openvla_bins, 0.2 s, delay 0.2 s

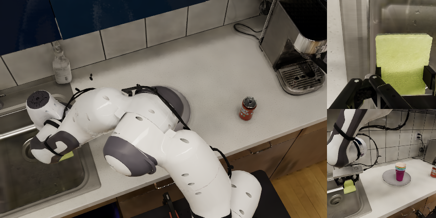R -382 143 1352, -4 50 86, -91 33 -24, 59. Camera 1427, 0 -53 -85

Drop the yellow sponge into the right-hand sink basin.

115 132 133 126 128 127 55
